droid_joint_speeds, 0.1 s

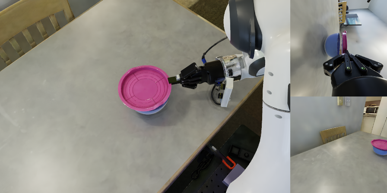R joints -36 41 -20 -124 78 80 -79, 426 -178 111, 59 80 -10, 5 8 100, 1. Camera 120 270 950, 34 -36 -87, -73 -69 0

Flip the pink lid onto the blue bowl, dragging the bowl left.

[0.04, -0.36, -0.09, -0.14, -0.06, -0.14, 0.19, 1.00]
